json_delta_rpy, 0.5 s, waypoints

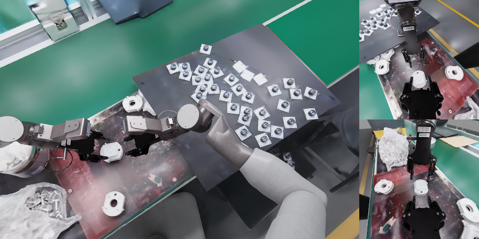R 360 -19 56, 4 81 -59, 100 -5 0, 39. L 359 52 88, -13 -65 -75, -98 21 -1, 50. Camera 126 -125 785, 37 -10 -93, -23 -97 1

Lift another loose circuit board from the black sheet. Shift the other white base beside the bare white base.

{"right": {"position": {"x": -15.0, "y": -113.3, "z": 20.3}, "rotation": {"roll": -4.9, "pitch": 1.0, "yaw": -12.4}, "grip": 0.47}, "left": {"position": {"x": -42.6, "y": 4.5, "z": 2.7}, "rotation": {"roll": 1.8, "pitch": -1.6, "yaw": -32.8}, "grip": 0.99}}
